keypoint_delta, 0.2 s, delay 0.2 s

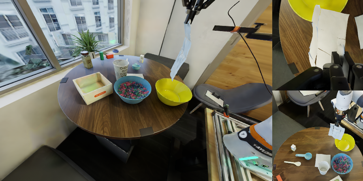R 193 -1 401, 1 100 2, -99 1 15, 9. Camera 324, 7 67 74, 100 -10 0

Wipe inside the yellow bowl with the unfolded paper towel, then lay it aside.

R481506420489499497506499494
